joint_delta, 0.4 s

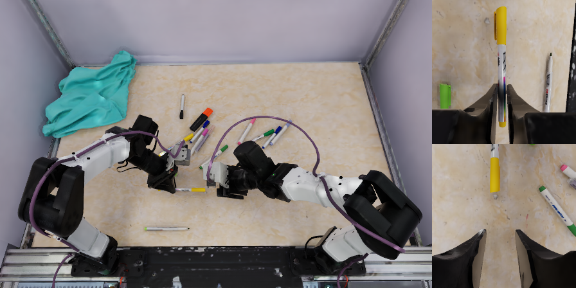R joints 47 82 37 -1 -23 -40, 207 -20 69, 15 75 -65, 98 0 22, 38. L joints -20 91 53 -48 44 61, 207 127 67, -20 -67 -72, -96 -2 29, 9. Camera -156 -26 969, 49 2 -87, 0 -100 -3

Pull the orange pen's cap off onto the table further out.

R567580571534550554499 L494506516522522496491
